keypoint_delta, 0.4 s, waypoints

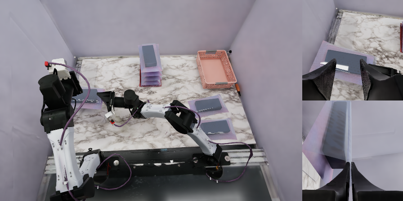R -269 763 454, -99 -10 0, 10 -99 -1, 2. L -337 589 419, -22 30 93, 97 0 23, 42. Camera 959, 1 87 49, 100 -1 0

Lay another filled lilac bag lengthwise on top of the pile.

R500509500500500503499509503 L500501500505500501496500498
